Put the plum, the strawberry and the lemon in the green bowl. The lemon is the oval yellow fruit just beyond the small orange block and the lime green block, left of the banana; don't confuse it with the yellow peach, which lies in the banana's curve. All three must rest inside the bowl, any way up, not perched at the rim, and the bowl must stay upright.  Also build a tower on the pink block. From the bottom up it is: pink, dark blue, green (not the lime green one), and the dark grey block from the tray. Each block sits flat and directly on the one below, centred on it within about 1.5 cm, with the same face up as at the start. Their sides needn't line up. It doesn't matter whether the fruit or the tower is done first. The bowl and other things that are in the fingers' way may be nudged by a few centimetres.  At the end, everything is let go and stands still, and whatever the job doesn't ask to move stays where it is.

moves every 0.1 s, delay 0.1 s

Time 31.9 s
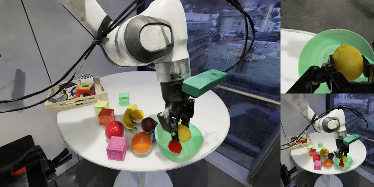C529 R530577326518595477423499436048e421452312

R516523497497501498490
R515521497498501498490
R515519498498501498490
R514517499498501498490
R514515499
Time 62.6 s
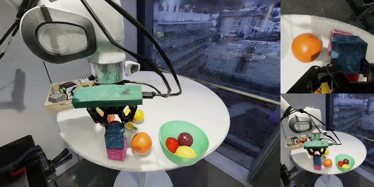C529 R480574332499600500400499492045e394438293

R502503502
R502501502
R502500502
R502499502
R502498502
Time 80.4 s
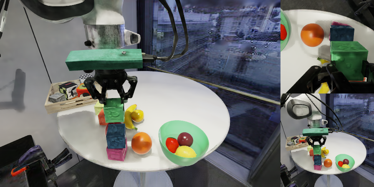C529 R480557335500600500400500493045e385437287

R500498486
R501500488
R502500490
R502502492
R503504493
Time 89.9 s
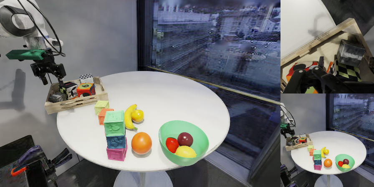C529 R393568402501600501401500513080e379439302

R485511523
R489511519
R492511517
R493511515
R493510514
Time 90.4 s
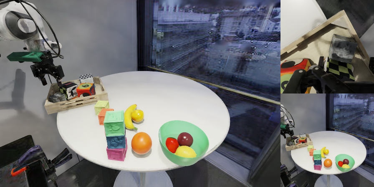C529 R388572406500600500401500514080e382440308

R494511512
R496512511
R497513509
R498511509
R498508508
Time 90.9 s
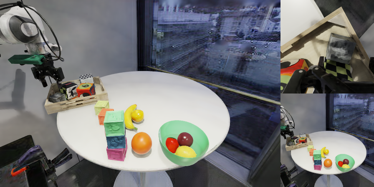C529 R387575408500600500401500514080e383441311

R499505508
R499503508
R499502508
R499502508
R499503507
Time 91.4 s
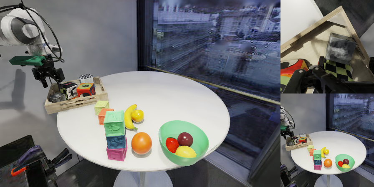C529 R387575408500600500401500514080e384441312

R499503504
R500502502
hold
hold
R501498497
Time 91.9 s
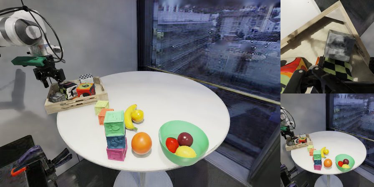C529 R387576410500600500401500515080e386442314

R501498497
R501498497
R501498497
R501498498
R501498498
R501498499
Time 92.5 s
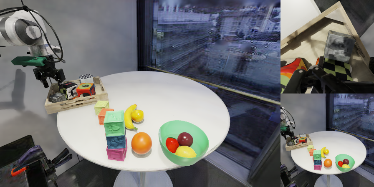C529 R387576410500600499401500515080e386442314

R501498499
R501498499
hold
hold
hold
hold
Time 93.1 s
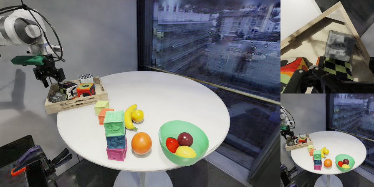C529 R387576410500600499401500515080e385442314

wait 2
R501504499500504500500
R503507498500507500500
R504509498500510500500
R504511499501510500500
R504512501501510500494
R504514503501510500494
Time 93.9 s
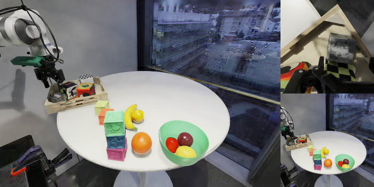C529 R388577408500600498403501525078e386442314

R503516504502511501500
R502515505502509501500
R501516505502506501500
R501516505502503500500
R500517505
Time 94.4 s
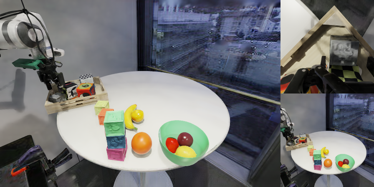C529 R389580408500600498406501535074e387442315

R499517505
R499517505
R499517505
R498517505
R498518505
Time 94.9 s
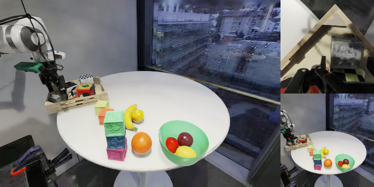C529 R389583408501600499406501535074e389443318

R497518505
R497518505
R497518504
R497518504
R498515504501501501500
